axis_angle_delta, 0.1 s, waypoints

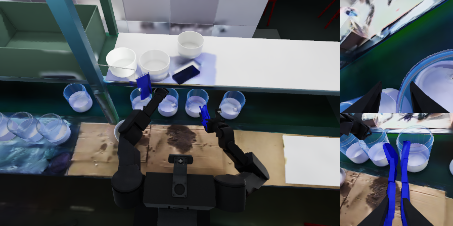R 421 -164 285, 73 39 -56, 33 -92 -21, 15. L 716 140 178, 70 11 -70, -31 -84 -45, 41. Camera -146 40 1254, 53 2 -85, 5 -100 2

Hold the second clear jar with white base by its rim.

right position: 0.0 0.0 0.0; rotation: -0.31 -0.21 0.93 0.8; gripper: 0.0
left position: -0.2 0.1 -0.8; rotation: -0.33 0.89 0.31 1.3; gripper: 0.0
